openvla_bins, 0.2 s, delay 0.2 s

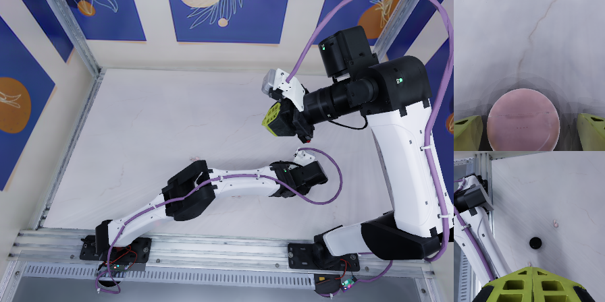R 83 -55 546, -75 22 63, 20 -82 53, 0. L 234 79 904, 33 -11 94, 87 43 -26, 72. Camera 836, -1 -50 -86

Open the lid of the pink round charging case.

128 128 128 128 128 128 0 128 127 128 128 128 128 183
